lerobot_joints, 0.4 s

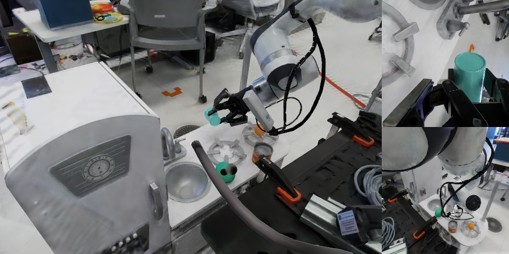R joints -36 77 32 -89 70 160 -56, 677 12 132, 50 61 -62, 44 44 78, 42. Camera 124 463 685, 65 -41 -64, -54 -84 0
{"j1.pos": -36.4, "j2.pos": 76.7, "j3.pos": 32.4, "j4.pos": -88.7, "j5.pos": 70.0, "j6.pos": 159.7, "j7.pos": -55.6, "grip.pos": 47}

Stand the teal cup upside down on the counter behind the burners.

{"j1.pos": -41.6, "j2.pos": 85.5, "j3.pos": 42.6, "j4.pos": -83.3, "j5.pos": 98.2, "j6.pos": 169.6, "j7.pos": -40.1, "grip.pos": 3}
